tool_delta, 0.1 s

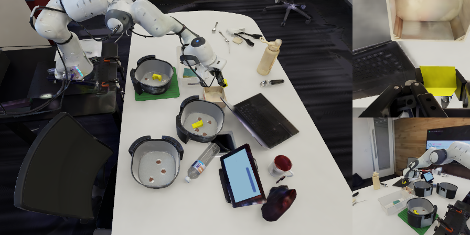R 279 961 885, 51 86 1, -7 3 100, 40. Camera 1120, 0 83 55, 100 0 0

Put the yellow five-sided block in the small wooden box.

R523499529500501500460
